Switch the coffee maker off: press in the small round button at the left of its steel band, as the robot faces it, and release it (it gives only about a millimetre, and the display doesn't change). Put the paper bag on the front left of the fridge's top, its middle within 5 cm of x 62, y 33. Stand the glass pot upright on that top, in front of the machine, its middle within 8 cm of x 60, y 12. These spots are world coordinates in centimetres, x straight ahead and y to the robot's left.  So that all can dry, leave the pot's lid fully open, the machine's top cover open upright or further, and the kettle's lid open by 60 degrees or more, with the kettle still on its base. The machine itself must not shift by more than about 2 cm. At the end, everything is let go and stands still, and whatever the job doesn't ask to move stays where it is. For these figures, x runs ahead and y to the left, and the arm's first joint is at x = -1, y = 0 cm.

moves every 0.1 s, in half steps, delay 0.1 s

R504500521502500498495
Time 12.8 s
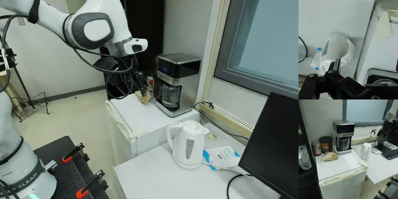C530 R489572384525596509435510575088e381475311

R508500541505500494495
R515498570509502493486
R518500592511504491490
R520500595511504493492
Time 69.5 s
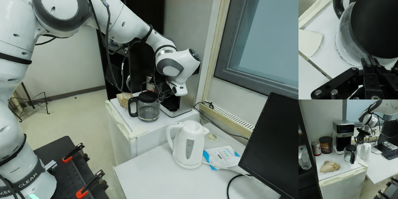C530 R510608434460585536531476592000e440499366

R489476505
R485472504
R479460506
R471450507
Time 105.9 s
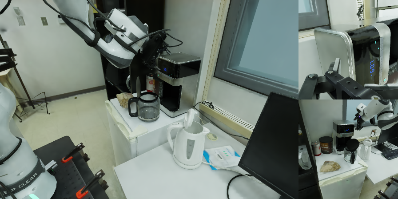C530 R522554445567561543444579475088e416476338

R516488560502496484500
R510490553501496486500
R507490549501496488500
R504492541501496490500
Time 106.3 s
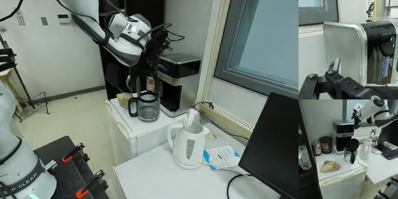C530 R526553451570556544451583474088e421478341

R500492536501496492500
R499494532503498492500
R497494532503498492500
R497496532503498492500
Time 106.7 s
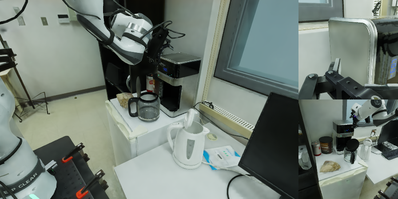C530 R528551455572553544454585473088e423479343

R495496530503496494500
R494498523
R492498519
R488500515
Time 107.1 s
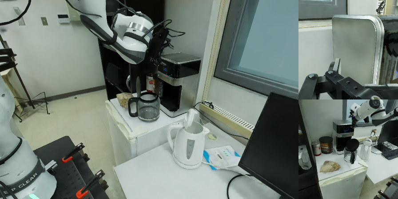C530 R529551457573551545457586472088e424480344

R487500513
R487500513
R485500512
R487500511
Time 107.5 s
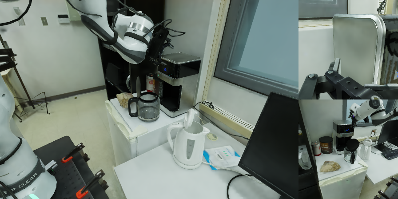C530 R529551458573551546457586472088e425480344

R493500505
hold
hold
R502502496
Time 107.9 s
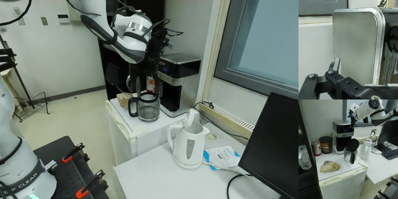C530 R527551460573550546457586473088e424480344

hold
hold
hold
hold
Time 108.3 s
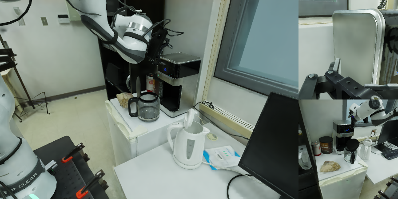C530 R528551459573550546457586473088e425480344

hold
R506500505
R513500507
R521500512
R525500515
R524500517498502500500
R524500517
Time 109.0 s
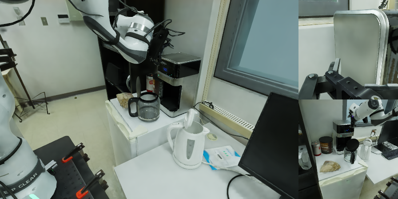C530 R530551460573550546457587474088e426481345

R520500516
R518500516
R518500516
R516500516
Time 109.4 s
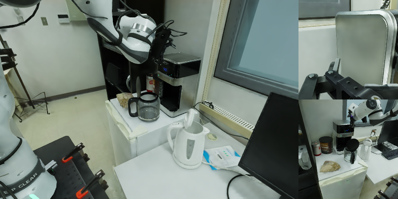C530 R533551461574550546457587475088e428482346

R513500513
R513500511
R513500511
R513500511
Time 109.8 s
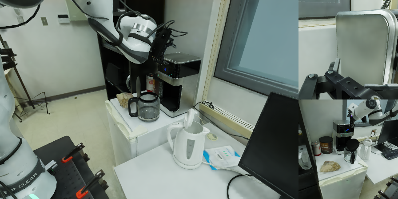C530 R533551462574550546457587474088e429482346

R513500511
R513502511
R513502511
R511502511
R513494511
R513488511
R515482514
R515474514
R515468514
R515462512
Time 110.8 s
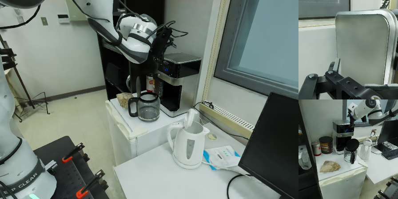C530 R533550462573551545456586474088e429483346

R515460512
R513458509
R513456509
R511456507
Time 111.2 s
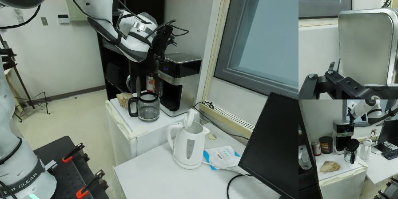C530 R534548463573551545456586474088e429483346

R512460505
R510470503
R508478499
R504486498
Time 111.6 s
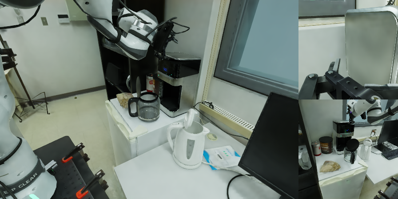C530 R535544464573551546456586474088e429482346

R504486498
R504488498
R504488498
R502492496
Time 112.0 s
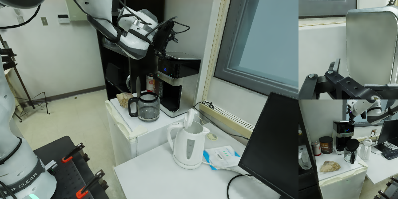C530 R535543464573551546457586474088e429482346

R500494496
R500498496
R498498496
R498498496
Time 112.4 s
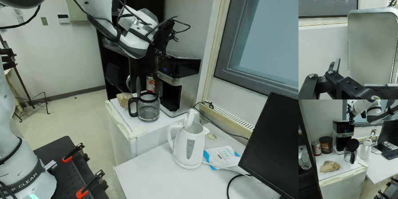C530 R536543464573551545457586473088e429482346

hold
hold
hold
R498502498
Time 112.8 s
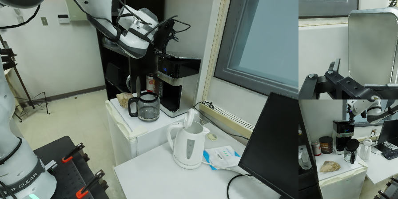C530 R536542464574550545457586473088e429482346

R498504498
R498504498
R498504498
R498504498
R498504498
R498504498
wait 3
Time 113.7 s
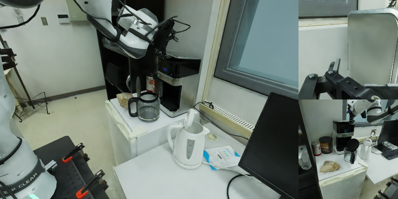C530 R536543464573551545457586473088e429482346

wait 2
R506478505502500498500
R513460509502500496500
R524434517505500494500
R534414522505500492500
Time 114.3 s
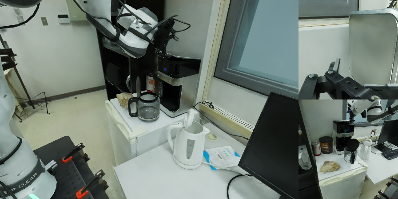C530 R536541464574550545457587474088e428482346

R543404529505500490500
R549404533505498488500
R552410540507498487500
R558416544507498487500
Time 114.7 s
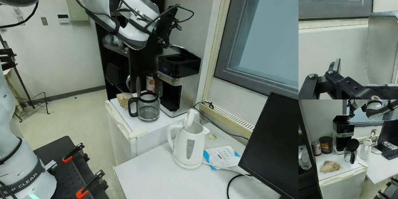C530 R540527465576546546461589476088e428482346

R565426553510498485500
R572430560512498485500
R581438567512498481500
R587444572512498477500
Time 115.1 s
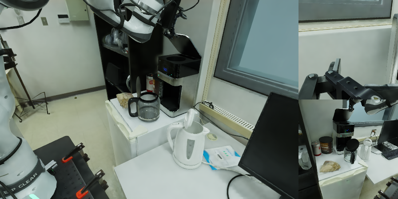C530 R547514468579538548467592480088e431484348

R593452576515498475500
R594460578519498476500
R575476568516498482500
R569486568516496480500
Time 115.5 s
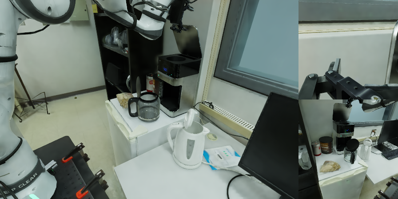C530 R557506474583527549478596484088e438490353

R562490565516496480500
R554492560516494482500
R548496557516494484500
R542502555516494484500
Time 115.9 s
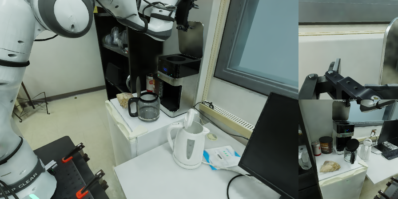C530 R565503479585518549486598489088e444498359

R537504550514494485500
R527506545511492489500
R524508543509492491500
R522508539509492491500
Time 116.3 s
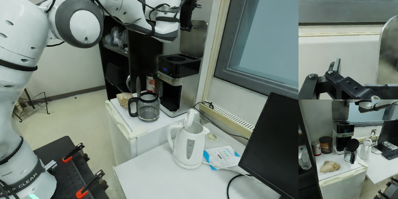C530 R569503482586511550491599493088e448504363

R520510536509494491500
R520512536509494491500
R517512534509494491500
R511512531507494493500
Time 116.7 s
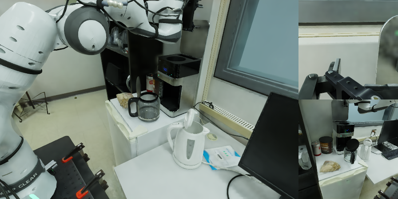C530 R572502484586508550494600495088e450509365

R505512529507494495500
R501512526504492496500
R499512524504492496500
R500514522504494498500
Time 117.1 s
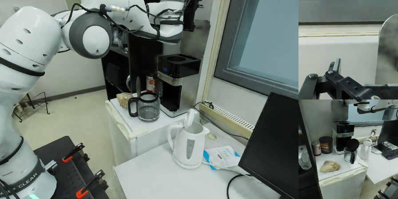C530 R573503485586506550496600496088e451512367

R502512516
R501502512
R501492506
R500488500
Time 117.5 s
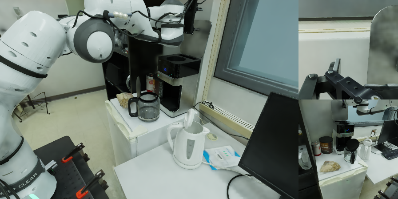C530 R573506488585505552496600497088e452515368

R500490496
R500496496
hold
R498502498
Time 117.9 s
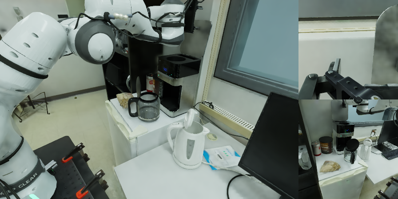C530 R573504488585503553497600498088e453515369

R498504498
R498504498
R498504498
R498504498
R498504498
R483502488
R466500476
R442494462
R423486448
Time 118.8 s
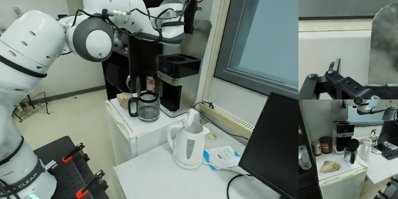C530 R572505487585503553498600499088e451512368

R423484444
R424488440
R430496440498504504500
R435502445498506502500
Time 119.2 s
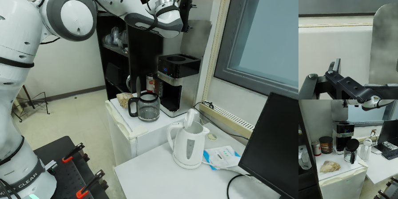C530 R563502482584503555498600499088e443500363

R443502454498506502500
R452502463
R459500470
R465498474
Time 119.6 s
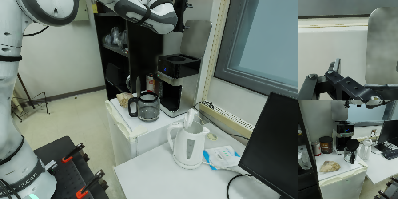C530 R556502477584504554496600498088e436491358

R468498479
R470496481
R472494483
R471494485
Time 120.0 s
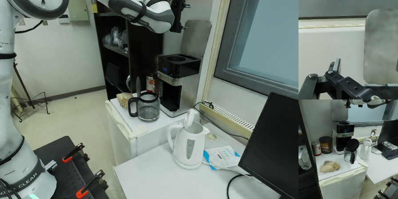C530 R553503475584505554495600498088e433488355

R475492489
R481494492
R484494496
R488494497
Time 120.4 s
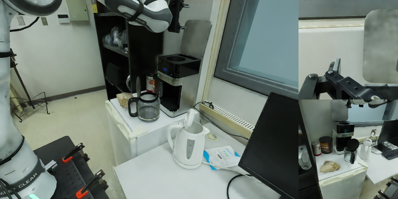C530 R551503473584505553495600498088e431486354

R490494499
R490492499
R490494501
R492494501
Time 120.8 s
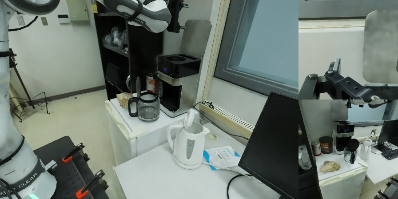C530 R551502473585505553496600498088e430486354

R496498500
hold
hold
hold
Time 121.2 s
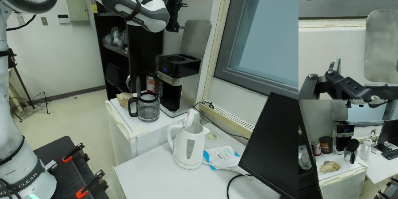C530 R550502473585504552497600498088e429485353

hold
hold
hold
hold
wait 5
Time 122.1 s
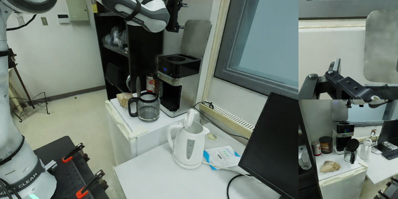C530 R550502473585504552497600498088e429485353

hold
hold
hold
hold
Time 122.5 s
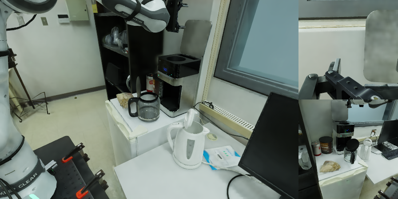C530 R550502473585504552497600498088e429485353

done
